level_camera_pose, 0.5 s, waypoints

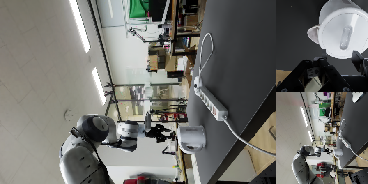R 1093 89 75, 18 98 12, -66 3 75, 50. Camera 300, 97 -11 -20, 11 99 0
R773522269518598512434503575050

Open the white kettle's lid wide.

R772523266515598514435499576051
